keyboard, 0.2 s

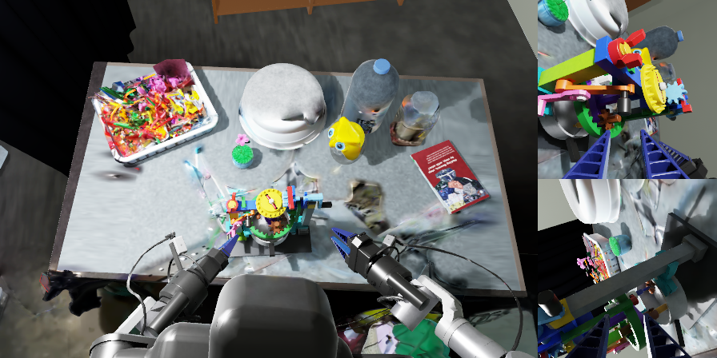R 206 1125 330, -51 44 74, 4 87 -49, 32. L -72 1050 295, 50 31 81, 49 -87 3, 29. Camera 1326, 2 91 40, 100 -2 0

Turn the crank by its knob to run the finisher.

R> a1 f3 s2 x1
